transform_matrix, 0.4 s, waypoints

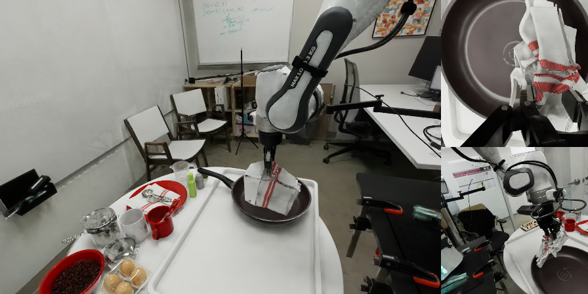R 482 -195 206, -1 -10 -100, -1 100 -10, 37. Camera 426 452 627, 30 -84 -45, -95 -30 -7
matrix: -1.000 -0.012 -0.006 0.482 -0.012 0.995 -0.096 -0.195 0.007 -0.096 -0.995 0.206; gripper: 0.037

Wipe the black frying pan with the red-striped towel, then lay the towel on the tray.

matrix: -0.997 -0.078 -0.012 0.485 -0.078 0.996 -0.048 -0.133 0.016 -0.046 -0.999 0.220; gripper: 0.000
